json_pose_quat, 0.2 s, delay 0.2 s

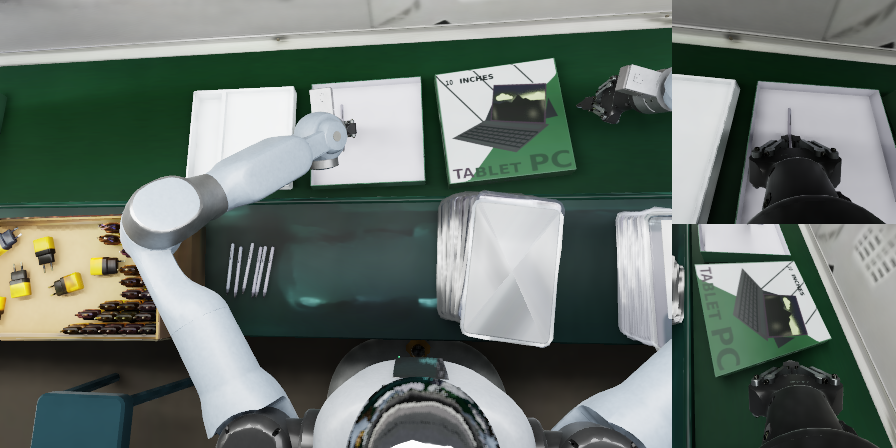R 657 -354 67, 31 36 -88, 94 -23 24, 0. L 648 173 13, 44 -2 -90, 7 -100 5, 7. Camera 135 5 1192, 23 15 -96, 3 -99 -14
{"right": {"position": [0.657, -0.354, 0.067], "rotation": [0.041, -0.746, -0.620, -0.240], "gripper": 0.000}, "left": {"position": [0.648, 0.173, 0.013], "rotation": [0.017, 0.973, 0.038, 0.227], "gripper": 0.007}}

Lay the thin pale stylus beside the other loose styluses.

{"right": {"position": [0.657, -0.353, 0.067]}, "left": {"position": [0.634, 0.178, 0.069], "rotation": [0.017, 0.973, 0.037, 0.225], "gripper": 0.000}}
